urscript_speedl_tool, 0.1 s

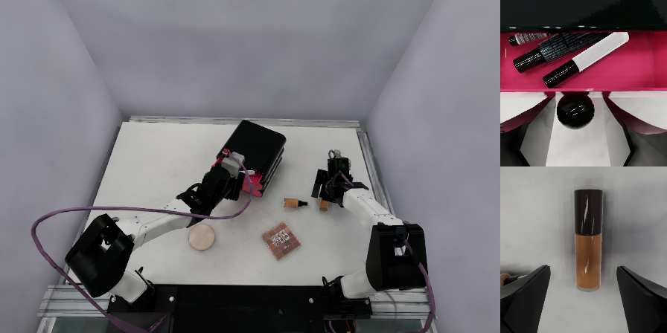R 310 869 449, 15 82 55, 96 0 -27, 66. L -36 795 457, 39 48 78, 89 1 -45, 49. Camera 938, 2 84 55, 100 -3 0

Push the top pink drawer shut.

speedl(in_tool([0.000, 0.000, 0.000, 0.00, 0.00, 0.00]), a=5) # right
rq_move(65) # right
speedl(in_tool([0.008, 0.001, 0.019, -0.03, 0.02, -0.02]), a=5) # left
rq_move(109) # left
